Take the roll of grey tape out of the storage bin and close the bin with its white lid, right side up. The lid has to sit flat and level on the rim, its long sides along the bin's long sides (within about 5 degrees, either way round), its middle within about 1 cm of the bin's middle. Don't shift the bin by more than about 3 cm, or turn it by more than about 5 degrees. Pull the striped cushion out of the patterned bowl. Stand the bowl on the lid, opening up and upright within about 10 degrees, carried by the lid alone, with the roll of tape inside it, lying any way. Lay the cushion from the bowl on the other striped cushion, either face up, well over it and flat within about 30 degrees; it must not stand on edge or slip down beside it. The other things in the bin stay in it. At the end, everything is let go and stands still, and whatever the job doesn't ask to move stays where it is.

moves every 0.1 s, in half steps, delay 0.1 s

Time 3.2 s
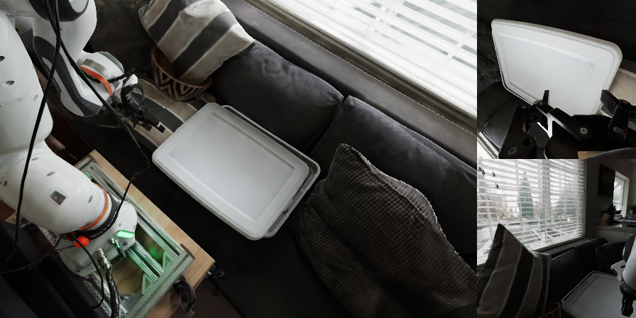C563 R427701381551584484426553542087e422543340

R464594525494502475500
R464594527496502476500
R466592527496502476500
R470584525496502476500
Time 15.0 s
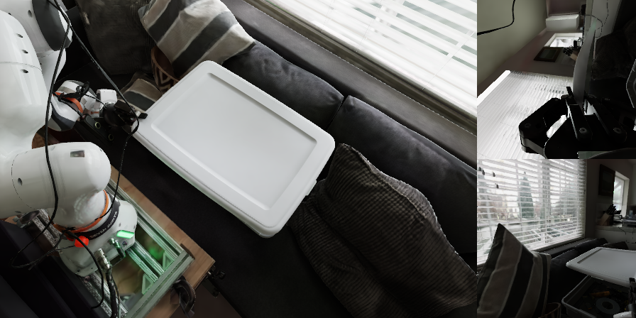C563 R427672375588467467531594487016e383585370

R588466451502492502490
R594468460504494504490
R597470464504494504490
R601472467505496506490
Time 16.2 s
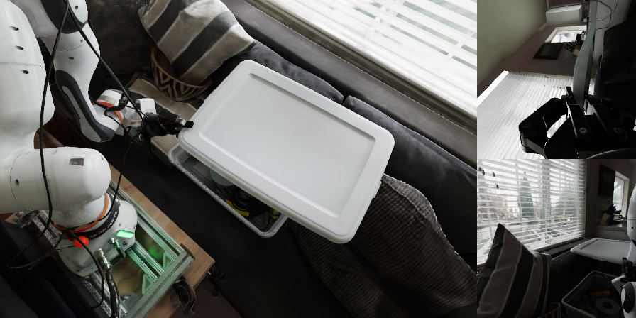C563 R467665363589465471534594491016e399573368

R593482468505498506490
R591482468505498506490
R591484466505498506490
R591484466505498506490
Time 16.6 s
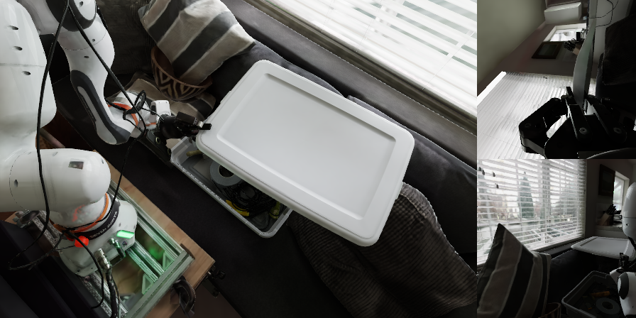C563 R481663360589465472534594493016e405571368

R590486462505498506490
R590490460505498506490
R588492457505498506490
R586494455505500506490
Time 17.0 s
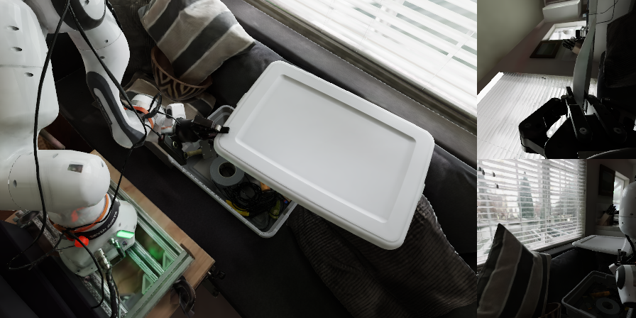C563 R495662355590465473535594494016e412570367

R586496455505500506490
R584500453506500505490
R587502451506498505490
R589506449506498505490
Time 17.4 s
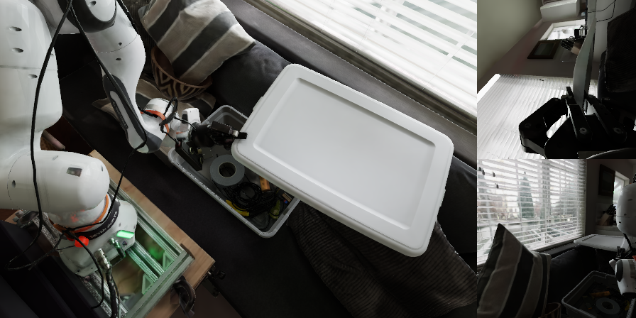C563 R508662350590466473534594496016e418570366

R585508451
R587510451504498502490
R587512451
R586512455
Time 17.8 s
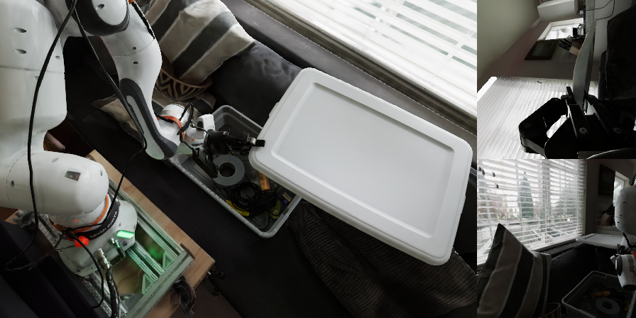C563 R521662344591466474534594498016e425571365

R590514458504498500490
R592514458
R592514458
R594514456504498500490
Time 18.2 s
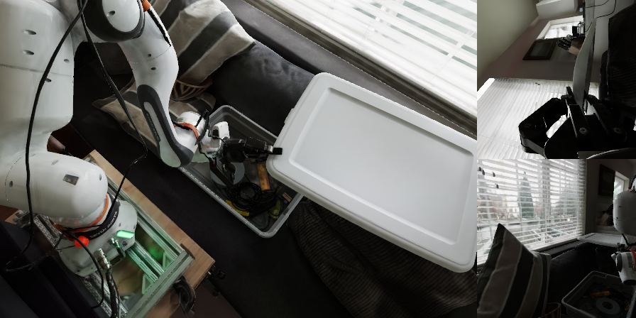C563 R533662337591466476535594499016e431574365

R594514456
R592514458
R592514458504500500490
R592514458504498500490
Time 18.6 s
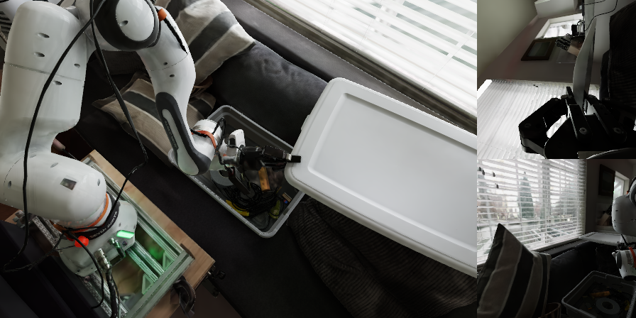C563 R546663332591465477536593500016e438578364

R594520458
R594528458506498503490
R586540461506498505490
R577548466506498505490
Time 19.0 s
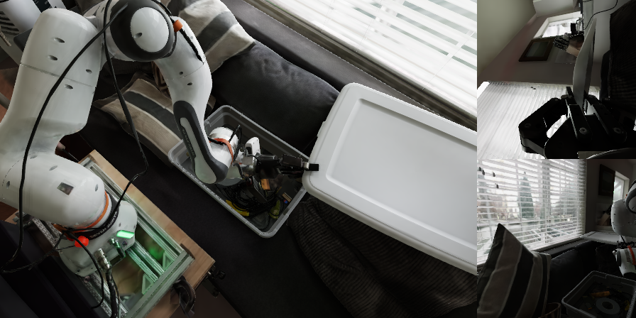C563 R558665326591465478536593502016e446583362

R569564474507498507490
R564576477507498509490
R556590485507496509490
R547596488507496511490
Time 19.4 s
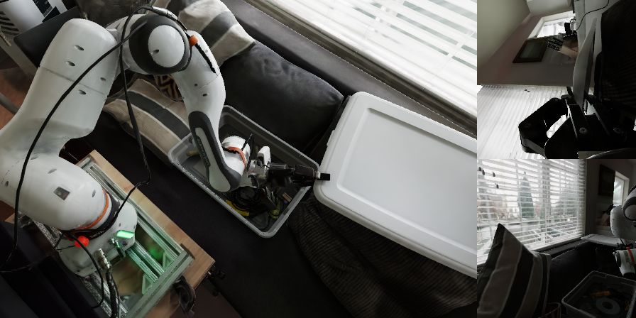C563 R567673322592467479534594504016e452590360

R539604491509496513490
R528594496509498515490
R524592500509498515490
R522584502509498517490
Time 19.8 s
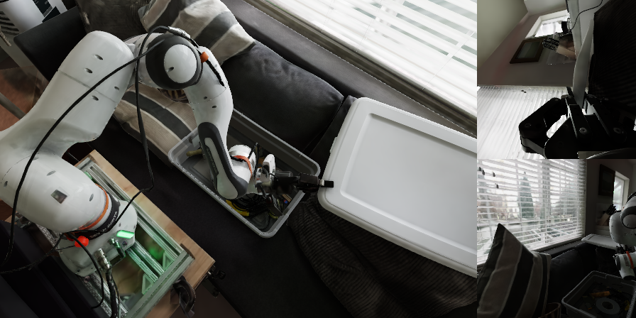C563 R571681320592467480534594506015e456599359

R520580502509498517490
R518576500509498517490
R516572499511498517490
R514564499511500517490
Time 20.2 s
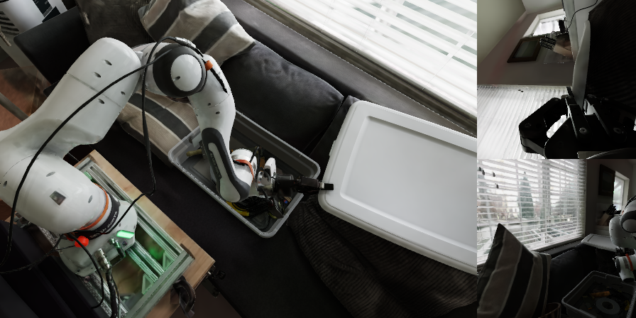C563 R573686320593468481533594506015e458604359

R514562499511500517490
R514562501511500517490
R512566499511500517490
R512568499510500519490
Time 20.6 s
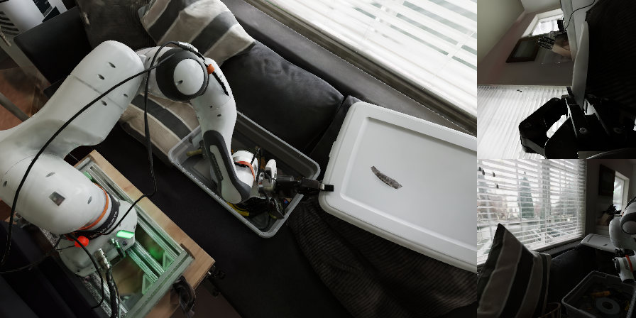C563 R574689320593468482533594506015e459606358

R512566499510500519490
R510562499508500519490
R508556501509500517490
R508552501509500517490
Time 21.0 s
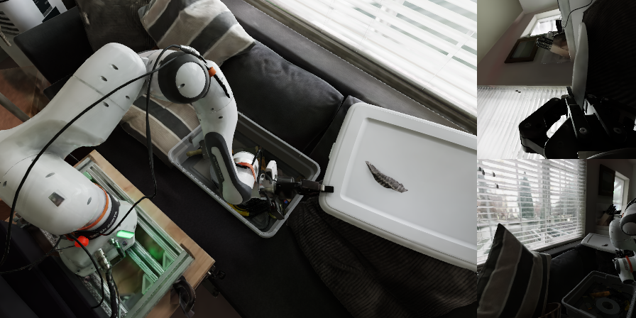C563 R574691320593469482533594507015e459607357

R506552499509500517490
R506552499509500517490
R506550499507500517490
R504542496505502514490
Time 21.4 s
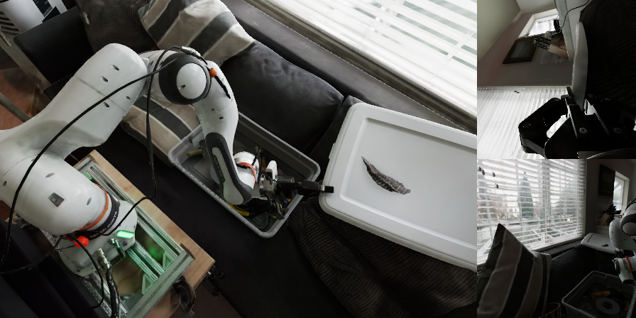C563 R575692320594470482531595509016e460607357

R502530496503502510490
R498518496501502506490
R496510496
R496506496
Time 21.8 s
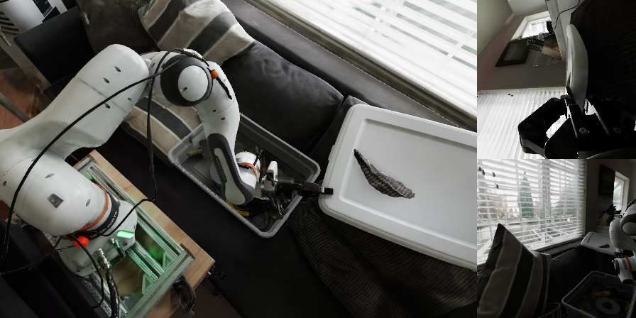C563 R576697320595476481526596511017e461607356

R496504496
R496504496
R496504496
R496502496
R496502498
R496502498
R496502498
R496502498
R496502498
R496502498
R496502498498500502538
R496502498500500502538
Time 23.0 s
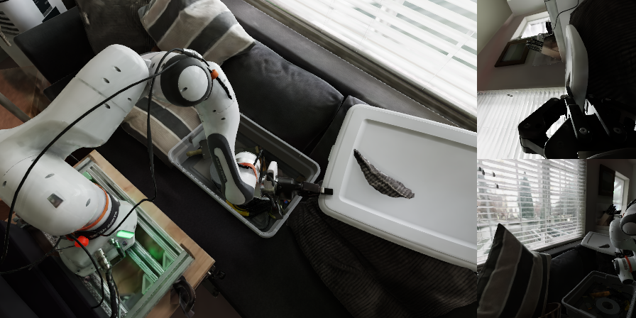C563 R576697320595477481526596511017e461608356

R496502498500500500538
R500490502498500496531
R504482504499500494522
R508476505499500494513
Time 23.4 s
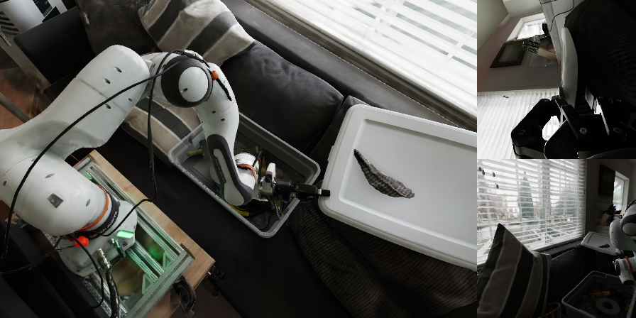C563 R574700319596480480523597511042e461608356

R507472507499500494505
R508474505499500494500
R508478505
R506484503
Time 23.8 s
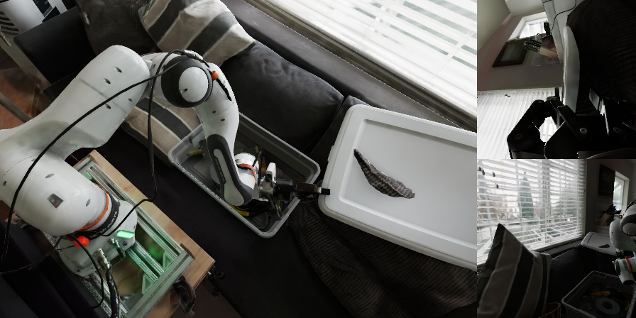C563 R575699320596478481525596511056e461608356

R502490500
R500494500
hold
R496500498
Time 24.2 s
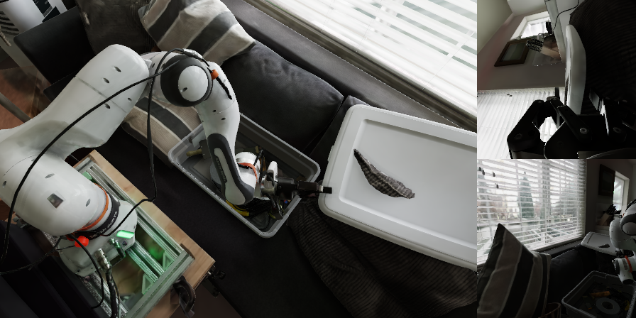C563 R576697320595477481526596511056e461608356

R484504501
R472508502
R445514509
R418518517
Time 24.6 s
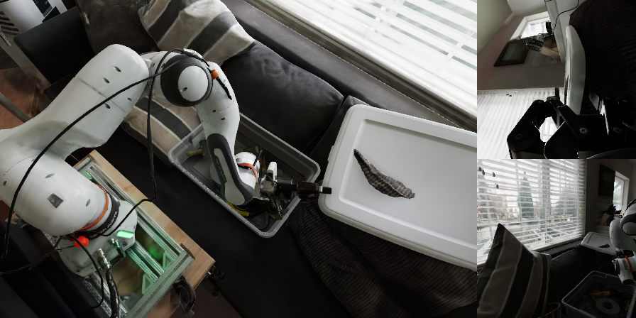C563 R575697320595477481525596510056e461607356

R418516517
R414514521503500506500
R412512523505502512500
R422508521510506525500
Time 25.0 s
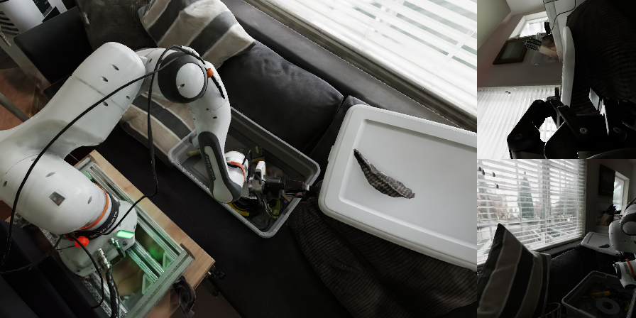C563 R565702323596479481523597509056e457606359

R432504520513508537500
R442502519514510547500
R448500522512510551500
R450500524511510555500
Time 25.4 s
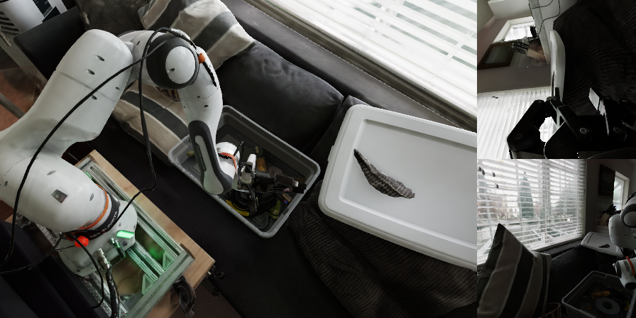C563 R556705327597496478507599513056e453596361

R448502524509508557500
R446504521509508557506
R448506518509508557506
R451508514509508557505
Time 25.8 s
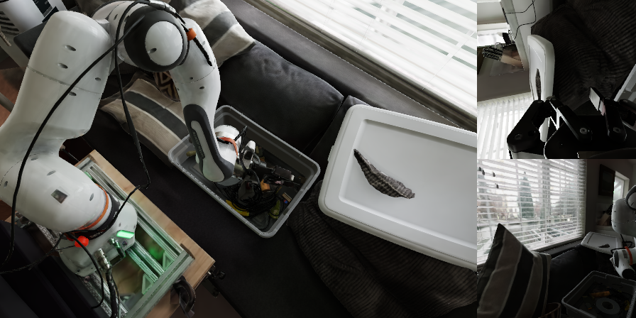C563 R550706332594523474482597517059e452579356

R452508516511508557500
R452510518511508555500
R450510520511508555500
R448510520509508555500
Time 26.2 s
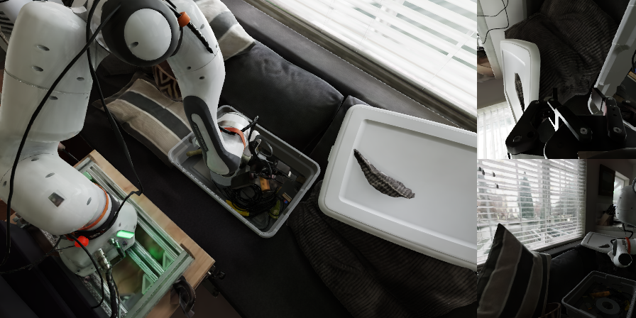C563 R545707335583549472456587523062e452567348

R446512519509510555500
R450514524509510555500
R451516528509510555500
R455518530511508553505
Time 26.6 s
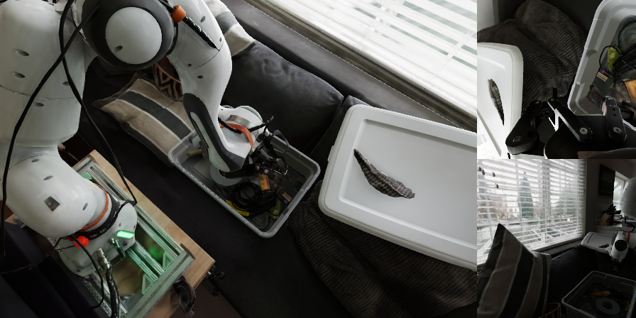C563 R537708338565571471435571528062e454560341

R457518528511508553505
R457522530511508553505
R453524530511508553500
R439536537512508551500
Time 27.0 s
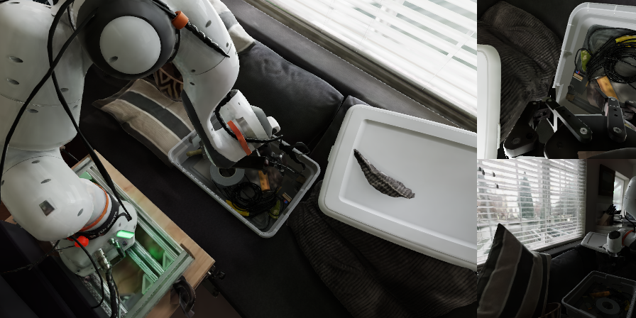C563 R533710342545585472422553533067e456558336

R428546540512508551500
R424556540508506545500
R424564542505506541500
R430570540503506534500
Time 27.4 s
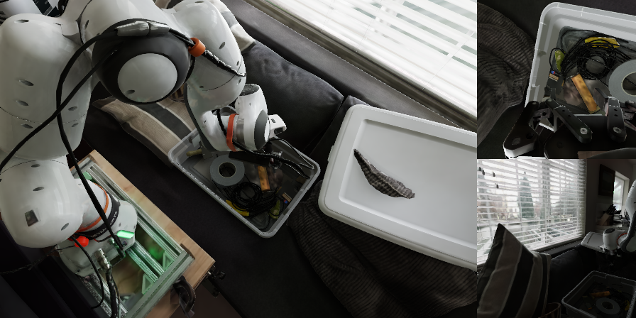C563 R524715349520595477412528538068e462558327

R432580544503508530500
R436588547503508530500
R438592549503508530500
R455578536502508522500
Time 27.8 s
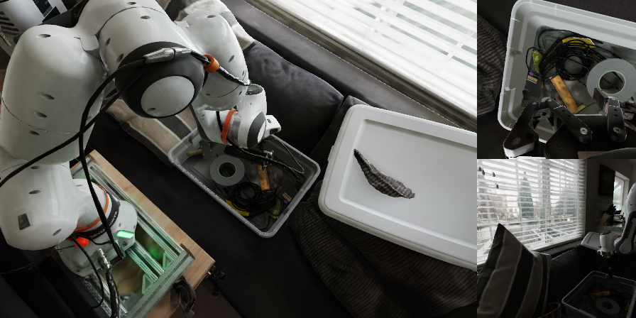C563 R514722355505598479409514540068e466562326

R461574533500508520500
R463568529500508520500
R461564529500506520500
R463560529500506518500
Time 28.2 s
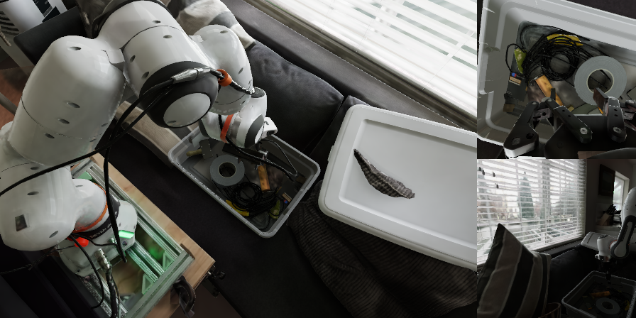C563 R509730360497598480409505541068e470568326

R468556523501506516500
R470550520499508514500
R475544516499508514500
R475540514499506512500
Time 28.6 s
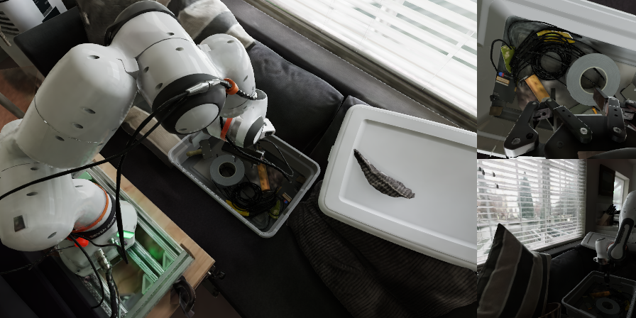C563 R506734363491598481409500542068e473572327

R477538512499506512500
R475538512499506512500
R475540512499506512500
R477536508499506510500
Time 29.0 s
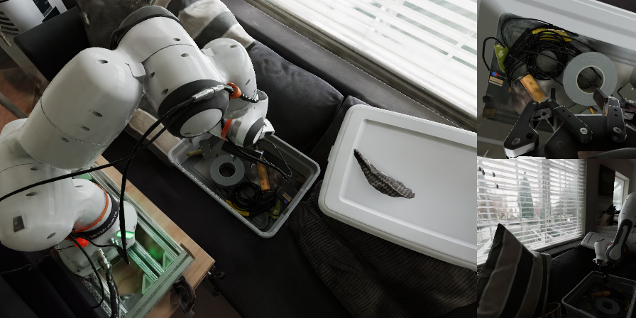C563 R504736365489598482409497542068e474575327

R480532504499506510500
R482528502497506508500
R484524503497506508500
R484524503497506506500
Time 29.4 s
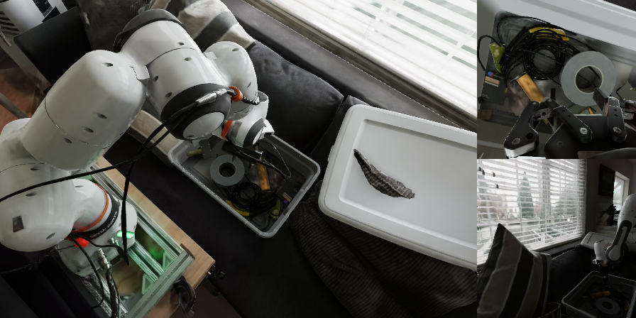C563 R503737366487598482409496542068e474576327

R484524503497506506500
R486522501497506506500
R492516501
R498510502
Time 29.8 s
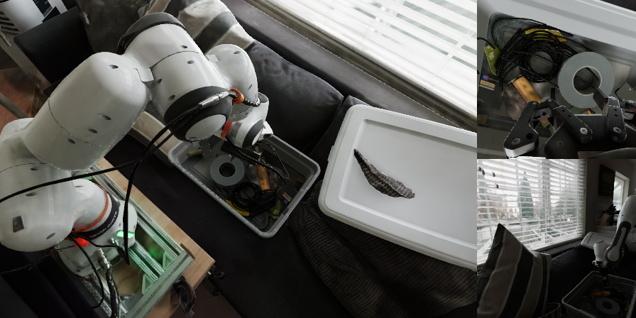C563 R502740366484597481410494544068e475578327

hold
hold
R500494500
R498494498
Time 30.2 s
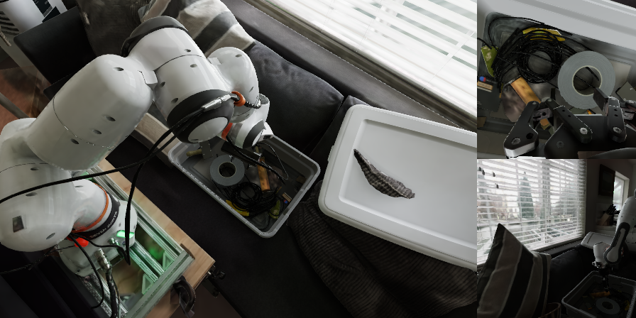C563 R502741366484597481411493545068e476579327

R498496498
R498496498
R498496498
R498496498
R498496498
R498496498
R498506496504498496500
R496518496509498493500
R497548494517498483500
R497576488526498476500
R495574488522500478500
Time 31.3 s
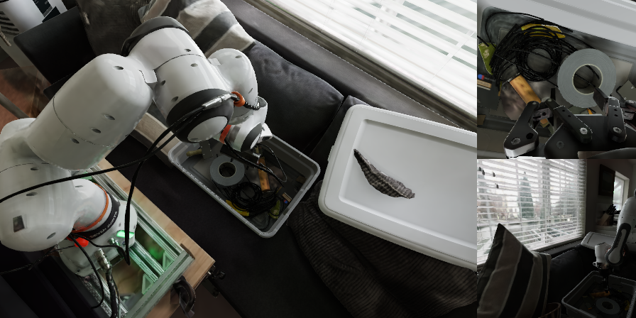C563 R502743366487598486410494544068e476580328

R489586491520500482500
R492592497520500482500
R498572504515500485500
R497576506511500489500
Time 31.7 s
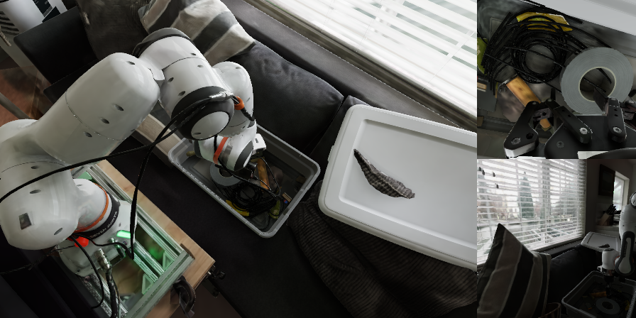C563 R500754364496600496410498544068e476587333

R503578510507500493500
R507570511505500494500
R509562511505500494500
R507544509504502496460
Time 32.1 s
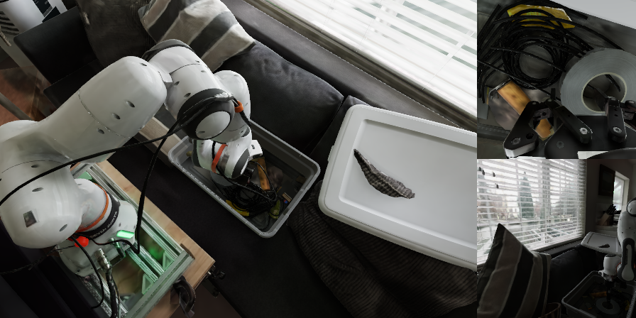C563 R500762363498600498410499543068e476595337

R507530509504502496460
R505520506504502496460
R505516506504502496460
R503514506504502496460
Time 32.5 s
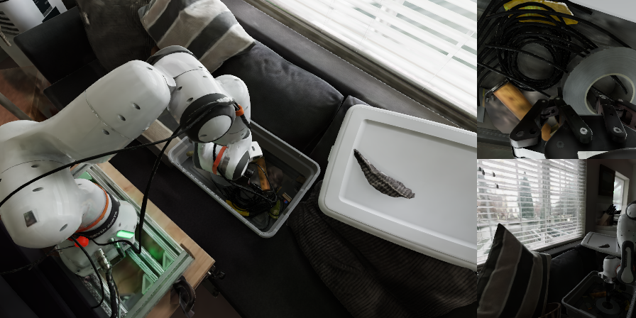C563 R500765364498600498410499543044e476599337

R502514504504502496460
R502514504504500496460
R502514504502498498460
R500514502
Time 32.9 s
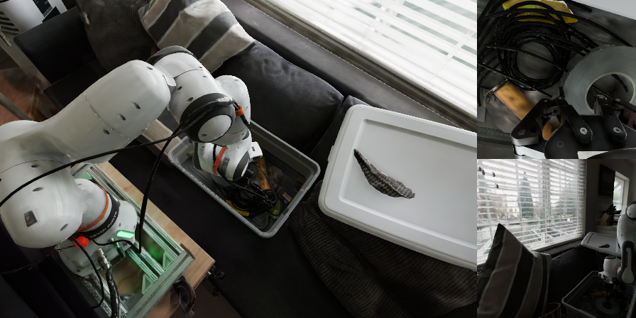C563 R500765364499600499410500545041e476599337

R500514502
R500514502
R500514502
R500498500
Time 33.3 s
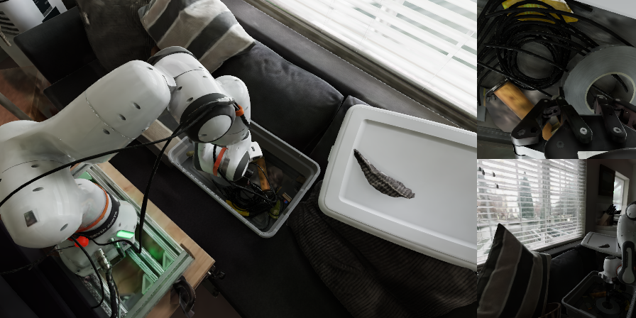C563 R500765364499600499410500544041e476599337

R502484498
R503440494
R505398488
R508352483
R504358482
R498336474
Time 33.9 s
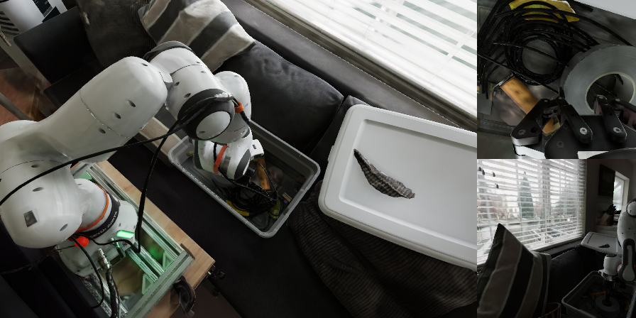C563 R503759365501600500410501544041e475594336

R494338453
R491338437
R489368443497496506490
R492392427500496504490
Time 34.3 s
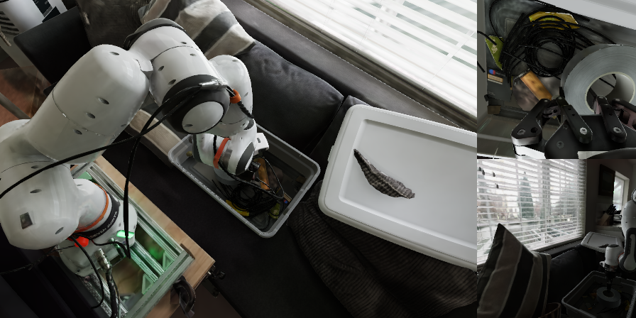C563 R506743361502600500411501545041e474579330

R493410419500496504490
R495424417500496504490
R500436412500494504490
R506442408500494504490
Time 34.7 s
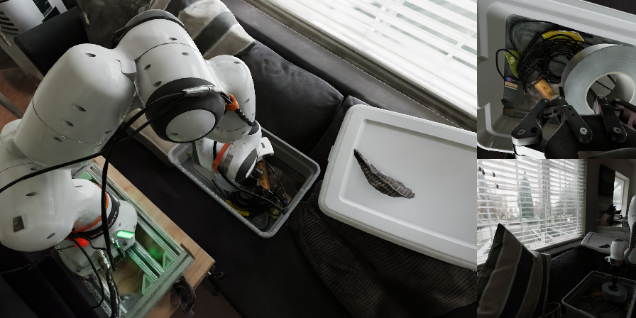C563 R508736350501600500411501546041e474571321

R510446405500494502490
R504450426
R506450426
R507452424
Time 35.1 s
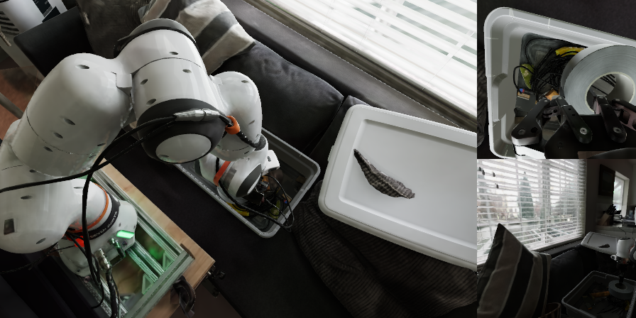C563 R511735337500600499411501546041e476570313

R511452415
R508452428
R509452424
R511452423
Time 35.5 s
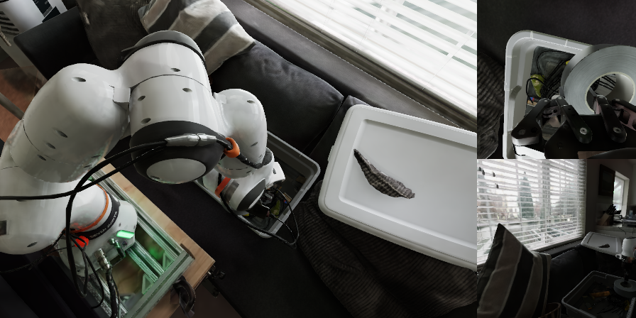C563 R515734326500600499411501546041e477569305

R511450417
R508452432
R508452428
R511452425
